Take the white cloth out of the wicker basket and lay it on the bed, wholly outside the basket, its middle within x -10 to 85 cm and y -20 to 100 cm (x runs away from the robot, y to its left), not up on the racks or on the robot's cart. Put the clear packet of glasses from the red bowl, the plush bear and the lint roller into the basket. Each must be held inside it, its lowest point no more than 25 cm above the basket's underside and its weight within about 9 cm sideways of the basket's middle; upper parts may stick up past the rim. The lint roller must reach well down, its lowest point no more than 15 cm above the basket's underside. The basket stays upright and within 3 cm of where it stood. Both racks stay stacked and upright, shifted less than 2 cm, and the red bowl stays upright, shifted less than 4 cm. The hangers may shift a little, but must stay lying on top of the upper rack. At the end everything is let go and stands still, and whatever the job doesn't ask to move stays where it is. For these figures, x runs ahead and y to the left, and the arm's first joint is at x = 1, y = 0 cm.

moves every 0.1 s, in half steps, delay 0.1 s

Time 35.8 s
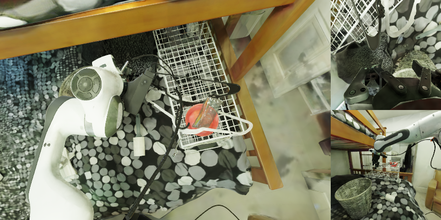C574 R470672322510592537447537424074e443609180

R634438438511590531500
R632444442514588532500
R631452447515586531505
R630458450518586531505
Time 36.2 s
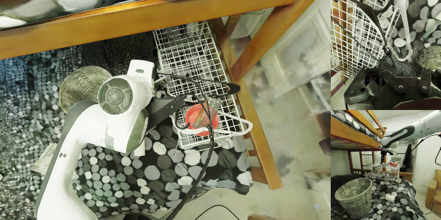C574 R494662313516591538414532461074e446605174

R630462453520584530505
R628462459521582532500
R629462463524580530500
R629460470526580528500
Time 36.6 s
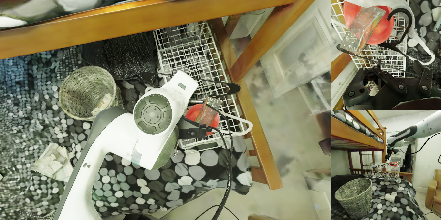C574 R517656303521590538402520506079e450604171

R617462481525570527500
R602466491525560524500
R571476506519542518500
R547486517514530515500
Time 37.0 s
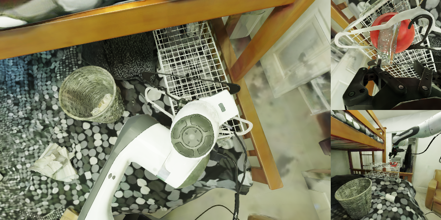C574 R535650296526588540410507542079e453604169

R523496528508516509500
R506502532506506506500
R498504533
R495504529
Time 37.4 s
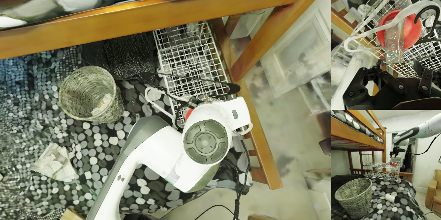C574 R538650295527588540413504550079e454605170

R495502529
R495502529
R496500527
R495496522
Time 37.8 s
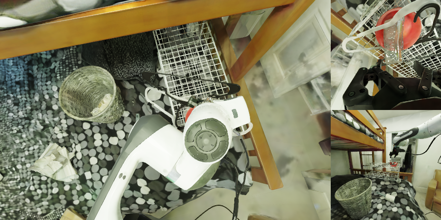C574 R538651297526588541413503550079e455606171

R496492512
R496492505
R499494498
R499498496
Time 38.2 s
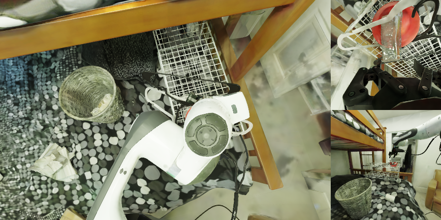C574 R538650300525587542413502549079e456607173

R499500496
R499502496
R499502496
R499502496
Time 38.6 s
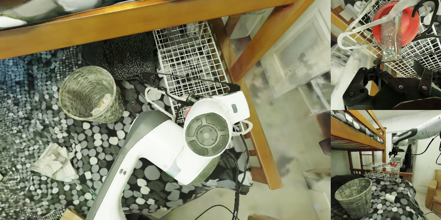C574 R538650299525587541412502548079e456607173

R499502496
R499502496
R499502496
R499502496
R499502496
R507516503
R513528508500496500500
R524552522
R535572535500492500500
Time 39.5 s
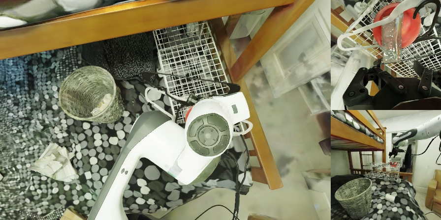C574 R539653299524588541412502547079e457609174

R536578543502494499500
R536572548505494497500
R530552545507496496500
R522534541508498497500
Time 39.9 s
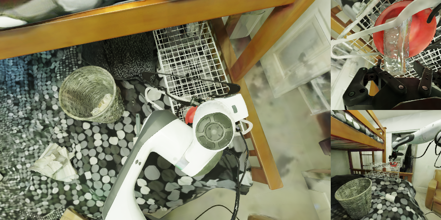C574 R542666302522589540411502545079e460613177

R515512531506498498500
R512498526506500498500
R510492522
R509490521
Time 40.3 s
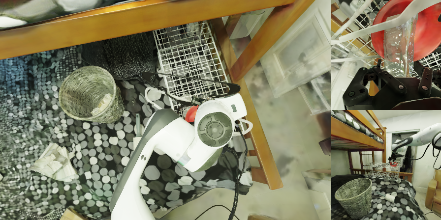C574 R543668304522589541410502544079e461615178

R508492519
R508494519
R507496514
R506498513
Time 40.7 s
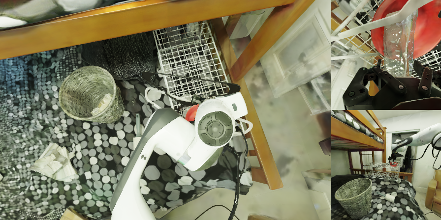C574 R544668305522588542410502544079e461616179

R504500507
R502500503
hold
hold
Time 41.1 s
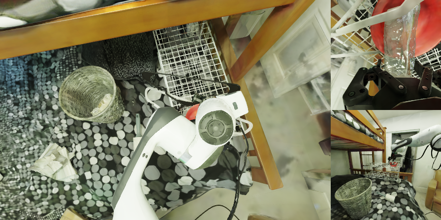C574 R544668306523588543410502544079e462617179

hold
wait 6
R499498498500500500460
R499498498500500500460
R499500498500500500460
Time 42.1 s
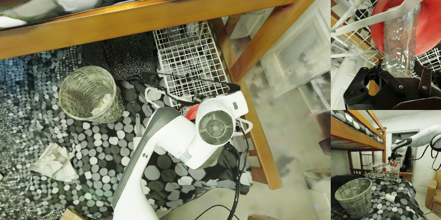C574 R544668306523587543410502544065e462617179

R498500497500500500460
R498500497500500500460
R498500497500500500460
R498500497500500500460
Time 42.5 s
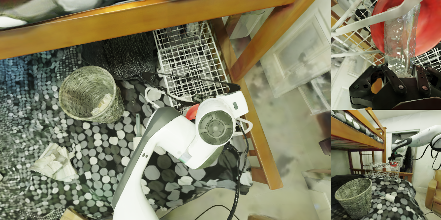C574 R544667306523587543410502544050e462617179

R498500497500500500460
hold
hold
hold
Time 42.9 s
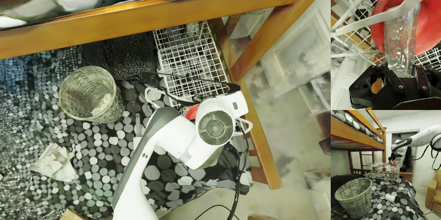C574 R544667306523587543410502544050e462617179

hold
hold
hold
hold
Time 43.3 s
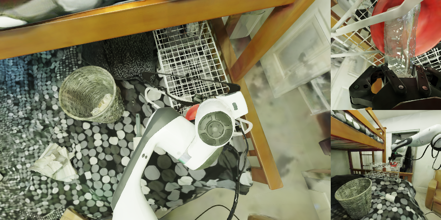C574 R544667306523587543410502544050e462616179

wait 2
R503486508502500499490
R504472517505500497490
R504446528510498493490
R504422538515498490490
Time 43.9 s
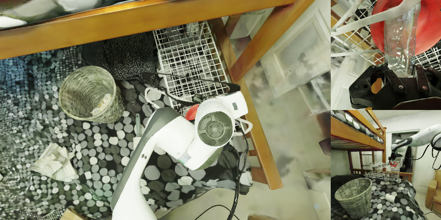C574 R544665307524587544410502544050e461616179

R486396538516494487490
R468380531515492486490
R419402527505478482490
R377432524493464478490
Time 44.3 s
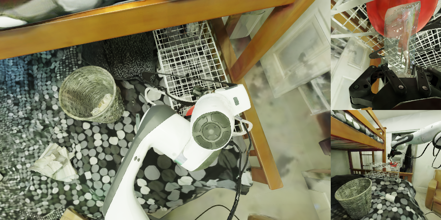C574 R540650311526581552409503541050e458613177

R341484521482452476490
R324526516474444474490
R320552511472440475490
R325560507470438477490
